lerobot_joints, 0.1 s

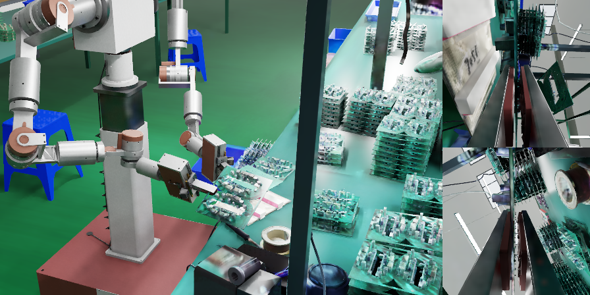R joints 114 -52 -144 -96 -50 55 -147, 547 -433 153, 98 -17 -5, 3 43 -90, 4. L joints -100 -113 153 -30 132 43 128, 511 -163 70, 82 -56 -6, 6 -2 100, 4. Torso joints 136. Base. Camera 1071 -1701 918, -33 85 -42, 93 36 0
{"right_j1.pos": 114.1, "right_j2.pos": -52.1, "right_j3.pos": -144.3, "right_j4.pos": -96.3, "right_j5.pos": -50.3, "right_j6.pos": 55.3, "right_j7.pos": -147.3, "right_grip.pos": 4, "left_j1.pos": -100.0, "left_j2.pos": -112.8, "left_j3.pos": 152.7, "left_j4.pos": -30.3, "left_j5.pos": 131.5, "left_j6.pos": 42.8, "left_j7.pos": 128.2, "left_grip.pos": 4, "t1.pos": 136.0, "forward.pos": 0.0, "left.pos": 0.0, "turn_left.pos": 0.0}

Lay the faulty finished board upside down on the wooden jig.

{"right_j1.pos": 114.1, "right_j2.pos": -52.0, "right_j3.pos": -143.8, "right_j4.pos": -97.0, "right_j5.pos": -49.4, "right_j6.pos": 55.4, "right_j7.pos": -148.7, "right_grip.pos": 0, "left_j1.pos": -104.4, "left_j2.pos": -114.3, "left_j3.pos": 163.3, "left_j4.pos": -22.3, "left_j5.pos": 121.3, "left_j6.pos": 47.6, "left_j7.pos": 125.0, "left_grip.pos": 0, "t1.pos": 131.6, "forward.pos": -0.1, "left.pos": -0.1, "turn_left.pos": 0.0}
